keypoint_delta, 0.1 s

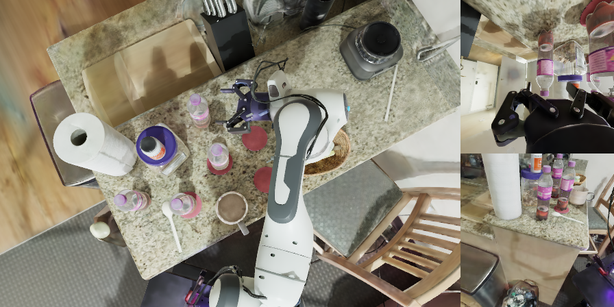R -32 880 281, -87 47 15, -16 2 -99, 87. Camera 1079, 0 99 16, 100 0 0

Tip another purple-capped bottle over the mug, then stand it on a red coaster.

R486534509499510486505504495
